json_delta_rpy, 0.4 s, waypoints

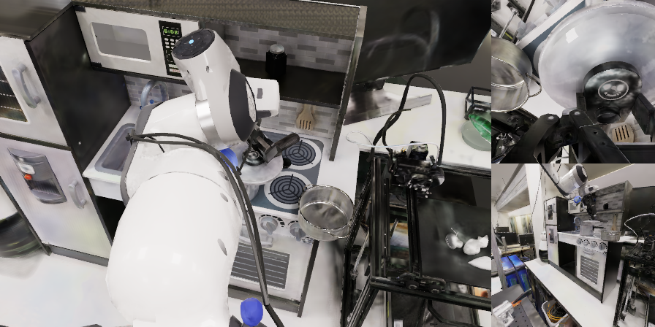R 685 25 658, 32 -26 -91, 67 74 2, 49. Camera 51 -51 1294, 68 12 -73, 17 -99 0

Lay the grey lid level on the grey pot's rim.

{"arm": {"position": {"x": 1.9, "y": 21.0, "z": -0.1}, "rotation": {"roll": -0.5, "pitch": 1.3, "yaw": -22.8}, "grip": 0.10}}
